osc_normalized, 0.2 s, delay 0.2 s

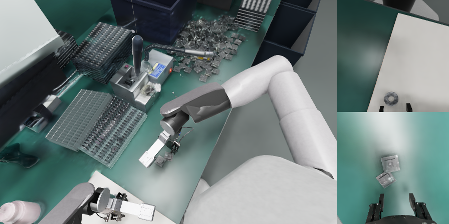R 346 -64 76, 6 5 -100, 98 19 7, 47. L 251 202 53, -10 -9 -99, -70 72 0, 44. Camera 123 88 879, 39 -27 -88, -57 -82 0

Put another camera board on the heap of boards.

[-0.015, 0.053, -0.009, -0.020, 0.008, 0.042, -0.37, -0.024, 0.036, 0.039, -0.001, -0.001, 0.005, -0.24]
